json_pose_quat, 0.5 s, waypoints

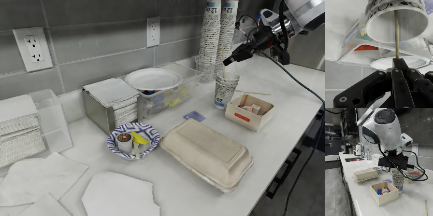R 573 -202 193, 70 31 -65, -37 93 5, 5. Camera 405 528 422, 44 -72 -53, -84 -54 4
{"arm": {"position": [0.573, -0.202, 0.193], "rotation": [0.408, -0.158, 0.894, 0.102], "gripper": 0.005}}

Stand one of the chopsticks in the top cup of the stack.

{"arm": {"position": [0.572, -0.203, 0.192], "rotation": [0.409, -0.156, 0.894, 0.100], "gripper": 0.000}}
